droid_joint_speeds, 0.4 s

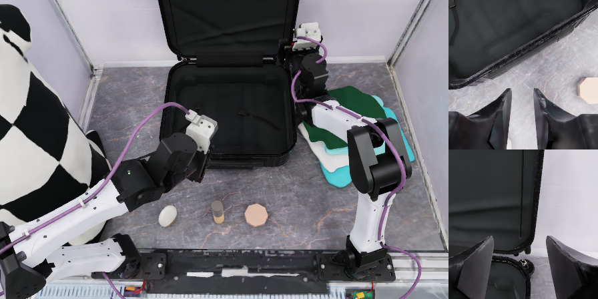R joints 18 112 76 45 13 -4, 576 -155 278, 99 9 14, 9 -100 2, 61. L joints -53 59 54 -31 -20 -11, 224 92 228, 72 -41 -56, -52 -85 -4, 25. Camera -171 5 969, 49 4 -87, 1 -100 -4

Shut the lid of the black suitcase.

[-0.01, 0.41, 0.53, 0.07, 0.10, -0.06, 0.30, 0.27, 0.20, 0.24, 0.11, 0.11, 0.13, 0.90]
